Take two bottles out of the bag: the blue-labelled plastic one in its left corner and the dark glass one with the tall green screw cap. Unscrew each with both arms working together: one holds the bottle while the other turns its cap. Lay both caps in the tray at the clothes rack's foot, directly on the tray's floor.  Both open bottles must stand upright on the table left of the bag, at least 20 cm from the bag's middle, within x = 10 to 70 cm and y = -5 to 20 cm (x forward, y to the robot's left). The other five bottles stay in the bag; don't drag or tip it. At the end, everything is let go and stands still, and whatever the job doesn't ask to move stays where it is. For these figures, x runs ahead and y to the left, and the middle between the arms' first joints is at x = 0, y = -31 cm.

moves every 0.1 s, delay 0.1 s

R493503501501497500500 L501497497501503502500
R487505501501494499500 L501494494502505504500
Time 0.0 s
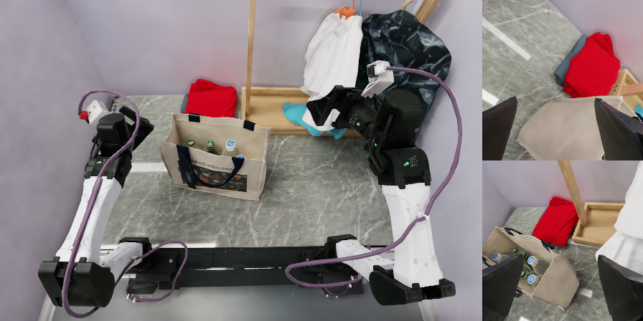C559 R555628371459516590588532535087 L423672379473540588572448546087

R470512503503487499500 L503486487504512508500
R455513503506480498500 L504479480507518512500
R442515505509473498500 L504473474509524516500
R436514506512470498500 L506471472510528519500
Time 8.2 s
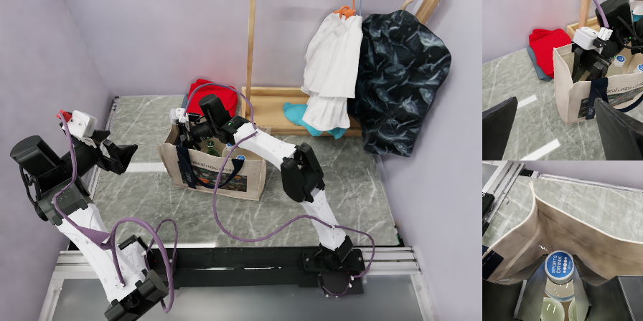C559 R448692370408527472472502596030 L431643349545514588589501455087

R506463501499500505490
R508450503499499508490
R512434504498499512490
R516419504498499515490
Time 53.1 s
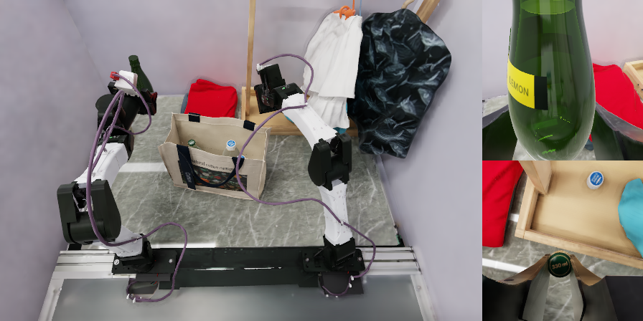C559 R528707434492573568598495517025 L424673418514500599599503487070

R521549568518539506490 L459529530517472496490
R520543557518533506490 L470528518518479497490
R518537551518528505490 L478528510519484498490
R515532538514521504490 L483529504517487498490
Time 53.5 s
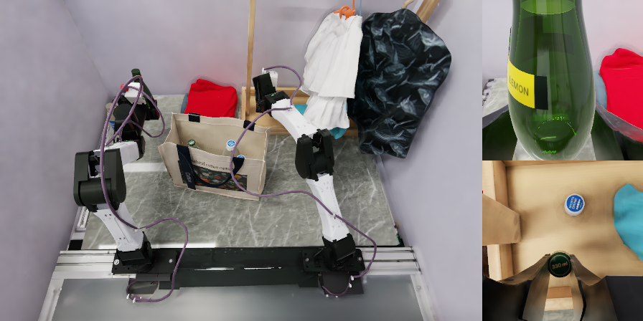C559 R531724449510565575599497489025 L417697428500502600600503500070

R513529529511516504490 L485530501516488498490
R511526517506512503490 L486525499514489498490
R510523509502509502490 L486520497513489498490
R510518505501507501490 L486511496512490498490
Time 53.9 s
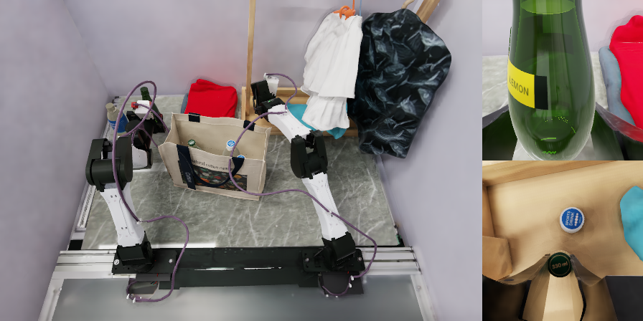C559 R531732454515562577598500480025 L418719429499505600600503501070

R511514503500506500490 L486504496512490498490
R511511502500506499490 L486498496512490498490
R511511502500506499490 L486495497511490498490
R511511502500506499490 L485494497511489498490
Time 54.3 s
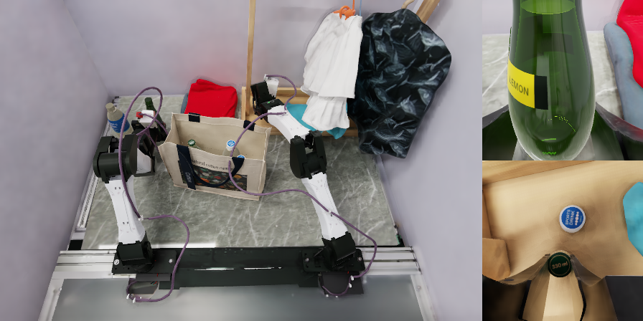C559 R531733454515562577598501480025 L418729428499505600600503501070

R511511502500506499490 L485497497509489498490
R511511502500506499490 L485504496505489498490
R511511502500505499490 L486510496501490498490
R510511502500505499490 L486510496499490497490
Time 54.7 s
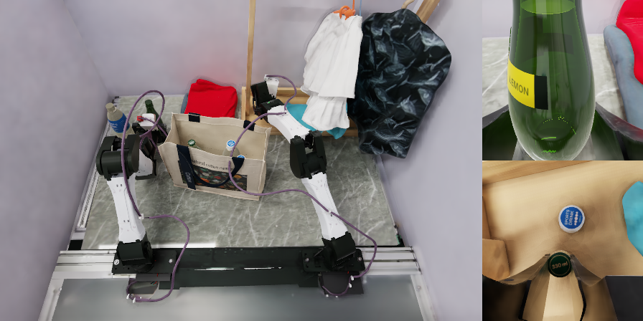C559 R532734454517562576598500478025 L418729428499500600600503501070

R508507502500504499490 L486510496498490497490
R504502502 L486510495498490497490
R501498501 L486510495498490497490
R498496500 L486510495498490497490
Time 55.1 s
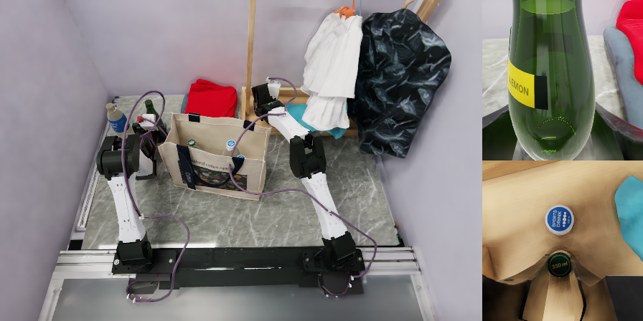C559 R535737454521562575597499474025 L418729429499499600600503501070

R498497500 L486510495497490497490
R498497500 L486510495497490497490
R498497499 L487510495497491498490
R498498499 L488509495497492499490
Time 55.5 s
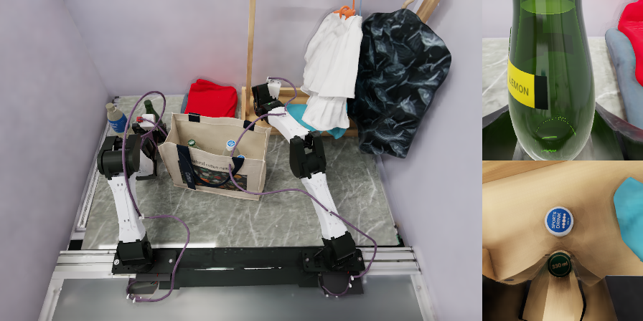C559 R535736455521562576597499474025 L417729429496498600600501504070

R498498499 L491509495497494500490
R498498499 L492509495497495500490
R498498499 L494509496496497500490
R498498499 L497509496496499500490
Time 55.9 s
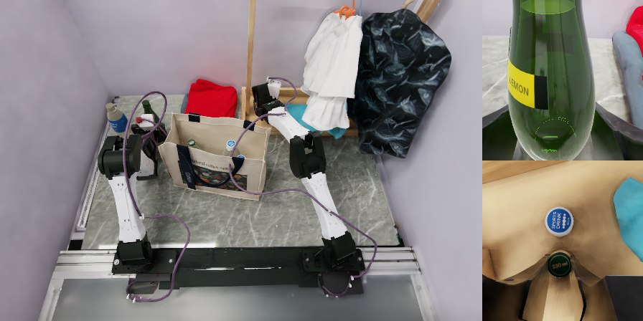C559 R535736455521562576597499474025 L415729429491498600600500509070

R498498499 L498509496496500500490
R499498499 L499509496496500500490
R499498500 L499508497497500500490
L499508497496500500490
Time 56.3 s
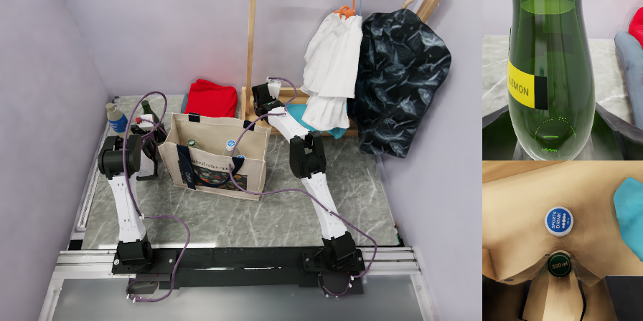C559 R535736455521562576597499474025 L415729428490498599600500510070

R499498500 L499508498496501500490
R499498500 L500508498496501500490
R499498501 L500508498497501500490
R499498501 L500508498497501500490
R499498501 L500508498497500500490
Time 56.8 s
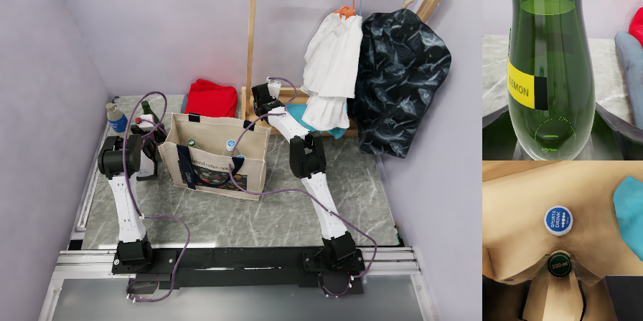C559 R535737454521562575597499474025 L415729428490498600600500510070

R499498501 L500508498497500500490
R499498501 L500507498497500500490
R500497501 L500507498497500500490
R500498501 L500507499497500500490
R499498500 L500507499497500500490
R499498500 L500507499
R499498500 L500506499
R500498501 L500505500
L500504500
R499498500 L500504500
L500504500
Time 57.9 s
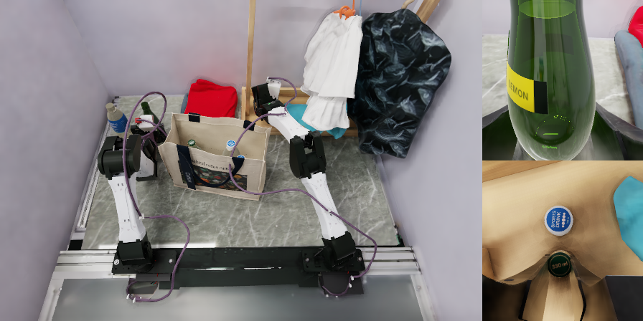C559 R535737454521563575597499474025 L415729428490498600600500510070

L500504500
L500504500
L500504500
L500504500
L500504500
L500504500
R500499500500500500520 L500504500499500501518
R500498501500500500520 L500504500499500501518
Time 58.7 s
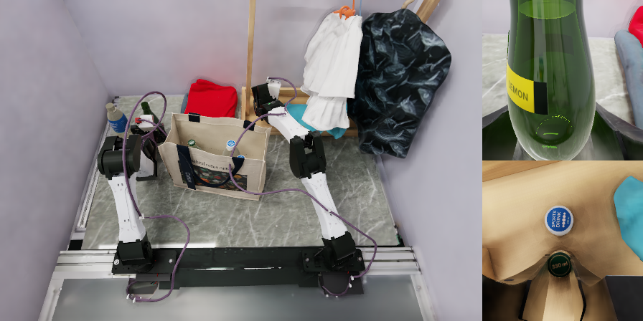C559 R535737454521563575597499474025 L415729428490498600600500510070

R500498501500500500519 L500504500499500500518
R500498501 L501486504506500500500
R500493500 L502470507512501501500
R500489500 L503470506511501501500
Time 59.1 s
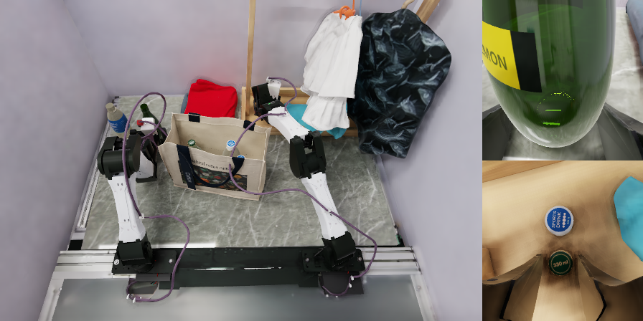C559 R535736455520562576597499474043 L414738425490511599599501510087

R500478499 L503465499510501500500
R499468499500499501500 L504460492509501500500
R496456500501497502500 L505453482507501500500
R493450499502496504500 L505445478507501500500
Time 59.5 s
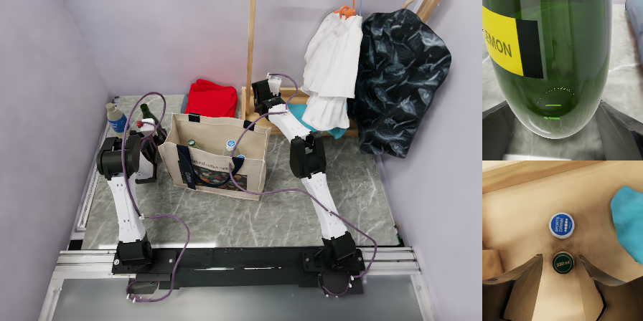C559 R534729455519561577597501475043 L415738421490515598599501510087

R486444498508493507500 L504436478508500500500
R481441497512490509500 L503429480510500501500
R483453488511489508500 L501423482510499501500
R484460485510489507500 L499421482509498501500
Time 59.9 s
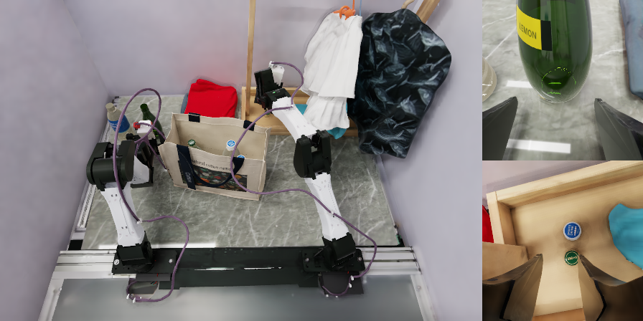C559 R531711454510556582598510481043 L416729411490520597599501510087

R489484483504491502500 L498421483508498500500
R494504483498494498500 L497423483507497500500
R496517488495496496500 L499438487506498500500
R499525489493498496500 L500453490505499500500
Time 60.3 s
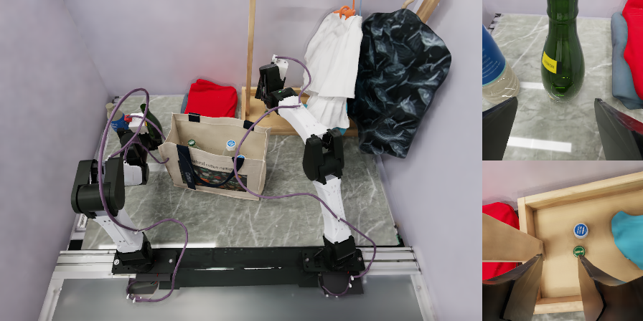C559 R530703449504553585598514487043 L415710405487519597599501513087

R499523492494498496500 L501470496505500499500
R499520493495498497500 L502477500506501499500
R499518494496499497500 L501473504510501500500
R499517494496499497500 L502468507513501500500
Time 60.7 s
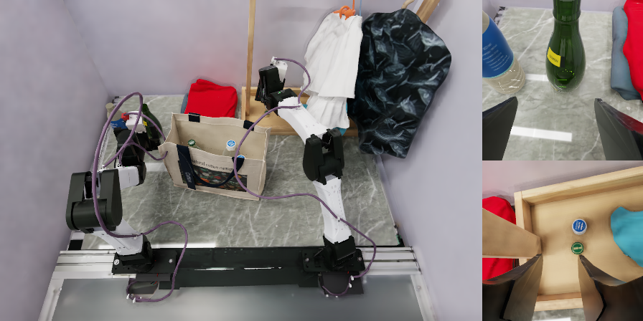C559 R530705448504554584598513487043 L415711402487527595599502513087

R498515495496499497500 L502464508514501500500
R498514495497499497500 L502464508514501500500
R498513495497499498500 L502465508514500500500
R499513496497499498500 L501468508513500500500
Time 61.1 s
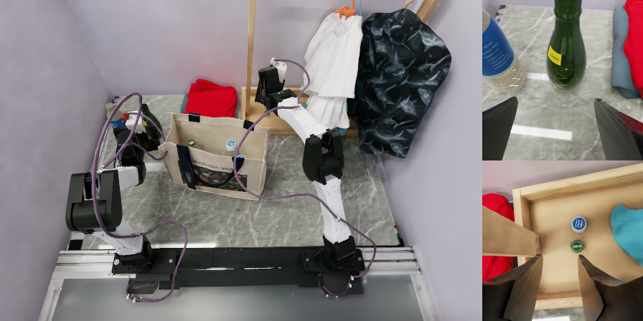C559 R530707447504556583599511487043 L415709402486525596599502514087

R501507499 L501474508511500500500
R501502501 L501482507509500500500
R501502501 L501487505506500500500
R501502501 L501491504504500500500
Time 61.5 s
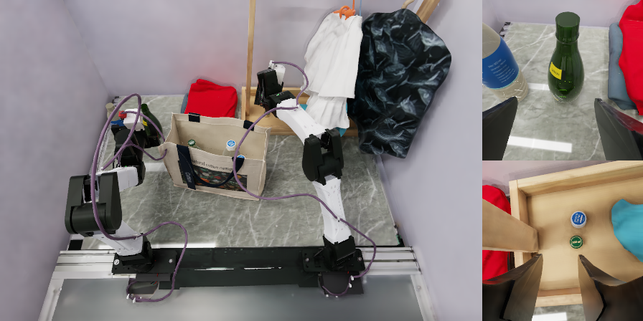C559 R530708447504557582599510488043 L415704404486517598599501514087

R501502501 L502496502
R501502501 L502499501
R501502501
R501502501
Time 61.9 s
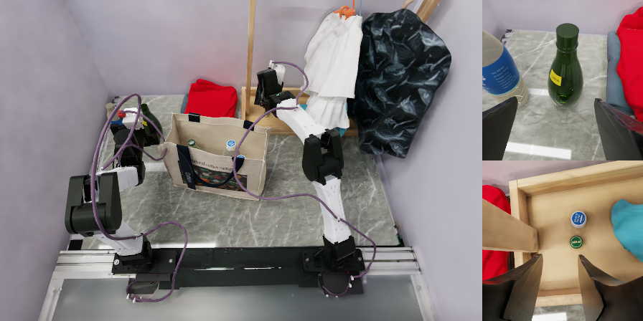C559 R530708447504557582599510488043 L415703404486515598599501514087

R501502501
R501502501
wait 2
L500496499500503500500
L500492497500505499500
L493481492500506499500
L484472487500505499500
L475466483500503500500
L472465482
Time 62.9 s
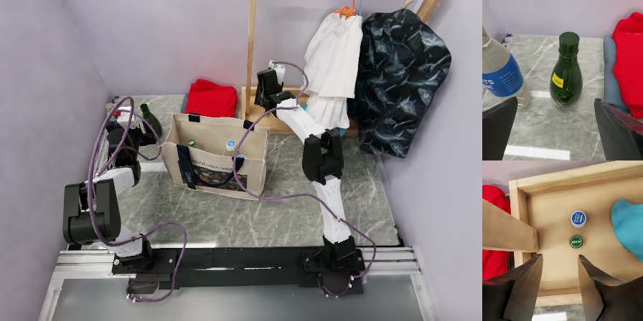C559 R530708447504557582599510488043 L411694401489512599599499512087

L476478485497500501500
L478490488494498500500
L488503493493499500500
L493508496493500500500
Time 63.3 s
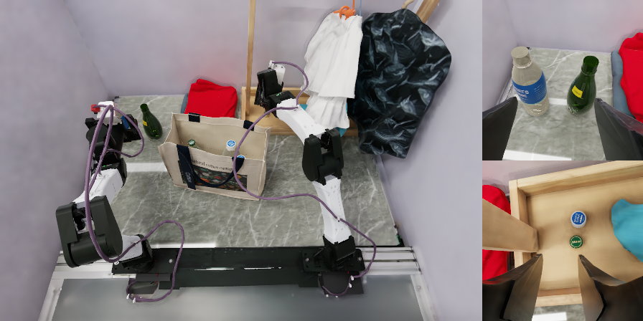C559 R530708447504557582599510488043 L404686397486511598599499514087

L497508497495501501500
L498504498497501501500
L497501499
L497500499
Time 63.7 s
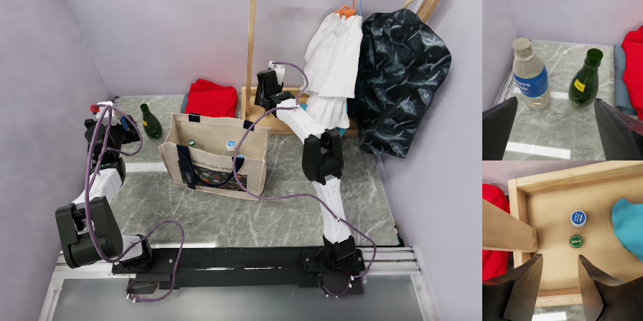C559 R530709447504557582599510488043 L404688396486514598599498514087

L497500499
L498499500
hold
hold
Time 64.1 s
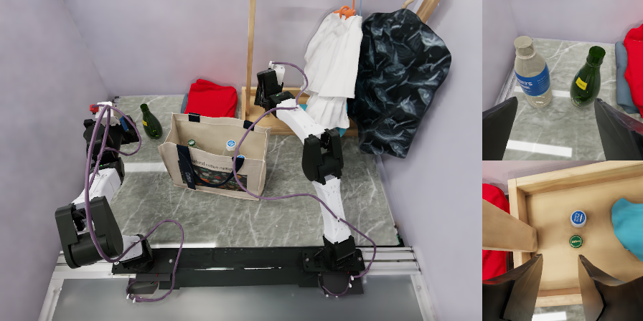C559 R530709447504557582599510488043 L403688396486515598599500514087

hold
hold
hold
hold
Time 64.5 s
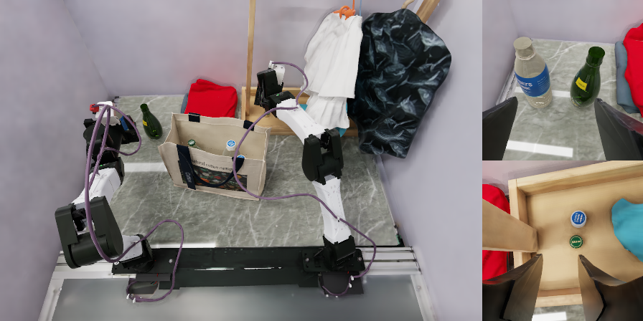C559 R530708447504557582599510488043 L403688396487515598599500514087

hold
hold
hold
hold
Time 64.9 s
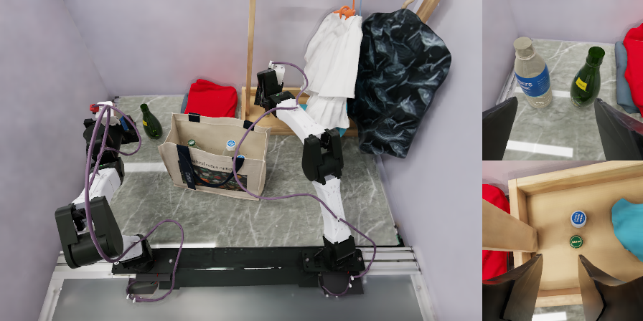C559 R530708447504557582599510488043 L403688396487515598599500514087

hold
hold
hold
hold
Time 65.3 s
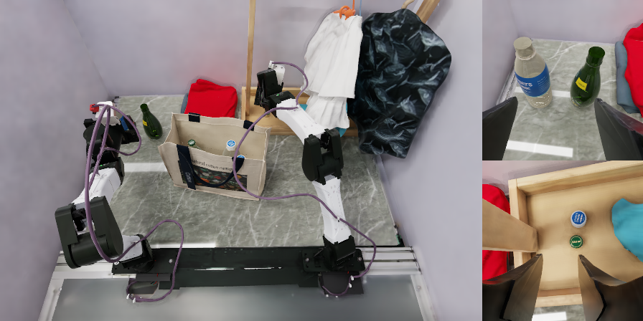C559 R530708447504557582599510488043 L403688396487515598599500514087

hold
